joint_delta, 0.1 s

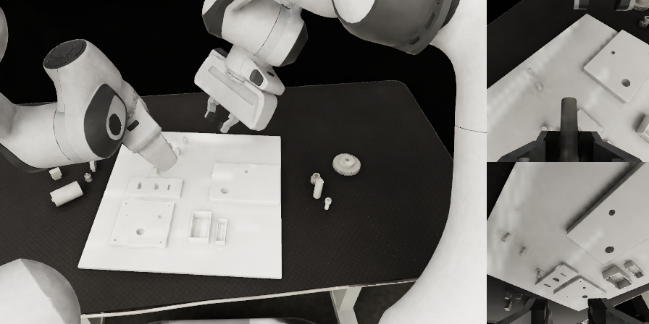R joints 6 34 11 -104 34 120 93, 551 5 142, -34 50 -79, -82 -58 -2, 31. L joints 40 24 -47 -145 4 176 94, 500 136 122, 22 -30 -93, -82 -58 -1, 14. Camera -122 3 726, 69 -5 -73, -7 -100 0

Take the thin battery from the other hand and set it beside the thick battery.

R505442477414460559504499 L653528417467507508585486
